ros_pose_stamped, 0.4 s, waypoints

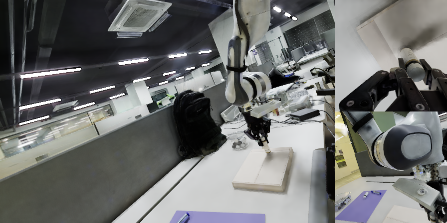R 410 -301 85, -1 0 -100, 52 86 -1, 24. Camera 128 487 425, 70 -71 -5, -67 -64 -39
pose: {position: {x: 0.4098, y: -0.3005, z: 0.0855}, orientation: {x: -0.268, y: -0.964, z: 0.003, w: 0.006}}
gripper: {position: 0.0237}

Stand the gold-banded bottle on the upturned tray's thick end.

pose: {position: {x: 0.4117, y: -0.2945, z: 0.0827}, orientation: {x: -0.268, y: -0.963, z: 0.000, w: 0.001}}
gripper: {position: 0.0003}
